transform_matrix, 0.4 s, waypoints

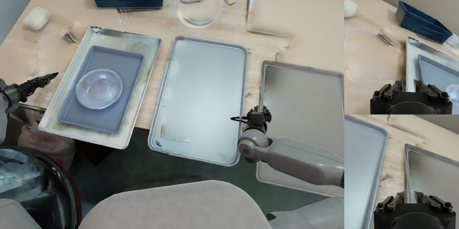R 459 -487 48, 66 -49 -56, -31 -87 39, 25. L 742 426 69, 73 -53 -44, -31 -82 47, 26. Camera 101 -40 926, 39 -5 -92, -13 -99 0
right matrix: 0.679 -0.314 0.664 0.459 0.079 -0.867 -0.491 -0.487 0.730 0.386 -0.564 0.048; gripper: 0.025
left matrix: 0.613 -0.312 0.726 0.742 0.205 -0.825 -0.527 0.426 0.763 0.472 -0.442 0.069; gripper: 0.026

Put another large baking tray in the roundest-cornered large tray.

right matrix: 0.682 -0.309 0.663 0.463 0.085 -0.867 -0.492 -0.502 0.726 0.392 -0.565 0.016; gripper: 0.022
left matrix: 0.614 -0.312 0.725 0.742 0.203 -0.825 -0.527 0.427 0.763 0.471 -0.443 0.069; gripper: 0.025
